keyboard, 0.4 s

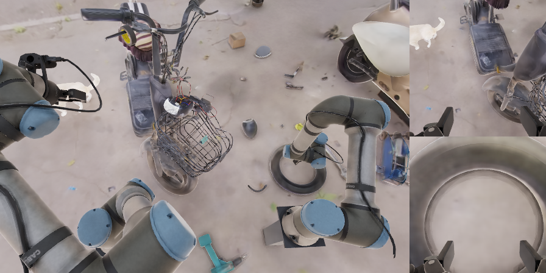R 618 1366 582, 0 100 0, 92 0 40, 86. L -460 569 469, -2 88 48, 100 0 5, 88. Camera 1463, -2 87 50, 100 2 0

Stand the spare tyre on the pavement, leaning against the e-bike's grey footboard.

R> a100 f7 s59 e1
